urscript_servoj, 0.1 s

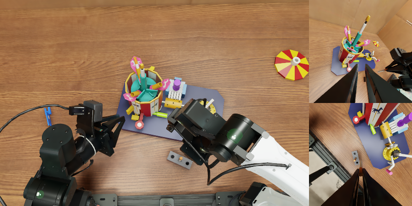R joints 48 71 63 -68 -2 -2, 161 -63 178, 13 20 -97, 78 -63 -3, 8. L joints -12 29 32 -29 27 -18, 214 126 236, 68 -61 -41, -41 -78 48, 17. Camera 30 36 886, 33 -1 -94, -2 -100 0
servoj([0.8408, 1.2378, 1.1000, -1.1955, -0.0362, -0.0346]) # right
rq_move(233) # right
servoj([-0.2067, 0.5134, 0.5512, -0.5068, 0.4774, -0.3151]) # left
rq_move(209) # left

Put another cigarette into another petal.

servoj([0.6978, 1.2531, 1.2211, -1.1803, -0.1539, -0.2732]) # right
rq_move(255) # right
servoj([-0.2342, 0.6214, 0.4828, -0.3612, 0.4728, -0.4787]) # left
rq_move(210) # left
